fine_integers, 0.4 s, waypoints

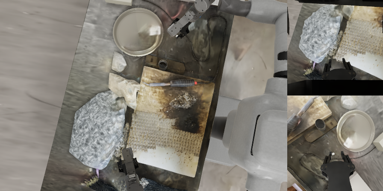R 383 -384 67, 31 30 -90, 84 -53 11, 40. L 458 261 71, 30 -33 -90, -89 -44 -13, 47. Camera 432 45 1312, 2 -8 -100, -97 -25 0
38282,-38352,6689,-25750,-14551,-6483,3967,45835,26111,7137,24805,-15908,6627,4681

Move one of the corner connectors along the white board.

36108,-39681,2414,-24084,-18174,-3006,3010,46022,26721,4550,21603,-20803,2963,3926
